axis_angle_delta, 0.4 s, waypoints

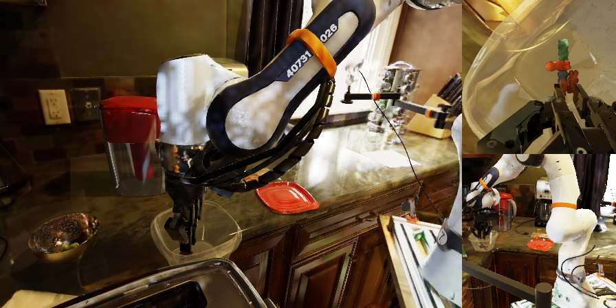R 552 229 47, -1 2 -100, -10 99 2, 19. Camera 345 594 409, 30 -88 -38, -94 -34 4

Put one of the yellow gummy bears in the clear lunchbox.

position: 0.1 -0.4 -0.8; rotation: -0.78 -0.29 -0.55 2.2; gripper: 2.1
